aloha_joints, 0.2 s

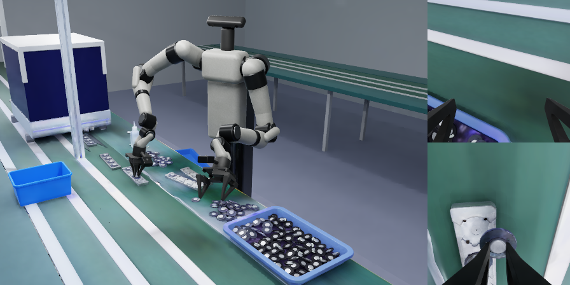R joints -25 64 -62 -116 8 58 -17, 372 -264 48, 16 -9 -98, 90 -41 18, 16. L joints 3 17 3 -120 3 66 -3, 590 282 185, 73 13 -67, -2 -98 -20, 89. Torso joints 680. Base. Camera 1628 960 825, -79 -51 -34, -54 84 0
[0.054, 0.302, 0.055, -2.101, 0.045, 1.150, -0.046, 0.99, -0.436, 1.109, -1.087, -2.021, 0.137, 1.014, -0.304, 0.18, 0.680, 0.000, 0.000, 0.000]

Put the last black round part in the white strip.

[0.054, 0.302, 0.055, -2.101, 0.045, 1.150, -0.046, 0.99, -0.427, 1.107, -1.087, -2.020, 0.137, 1.014, -0.304, 0.01, 0.680, 0.000, 0.000, 0.000]
